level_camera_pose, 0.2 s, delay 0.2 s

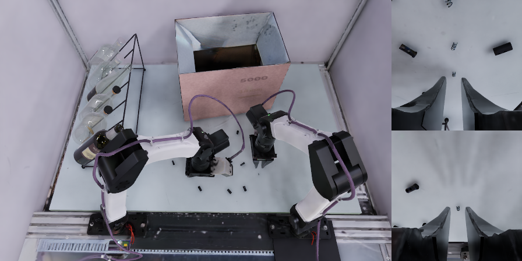R 210 921 399, -1 100 5, 100 1 -1, 20. L -42 924 369, 1 100 1, -6 1 -100, 19. Camera 954, -2 86 51, 100 3 0
R552730350499600505600501499020 L490731342501600501494501400019

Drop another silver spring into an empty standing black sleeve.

R553731346500600500600500499020 L489731342499600500492500400020
